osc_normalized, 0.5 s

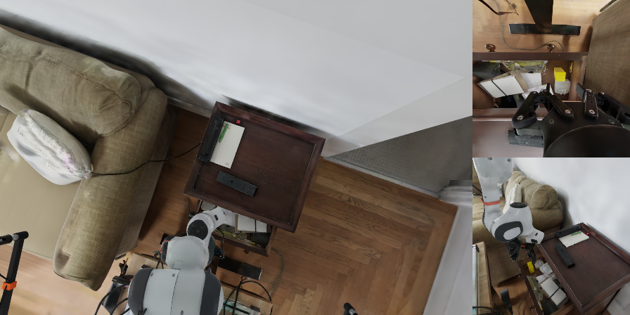R 344 84 1, 2 1 -100, -2 100 1, 68. Camera 526 18 1470, 7 3 -100, 35 -94 0

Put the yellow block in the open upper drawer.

[0.002, -0.001, 0.147, 0.000, 0.000, 0.000, -1.00]
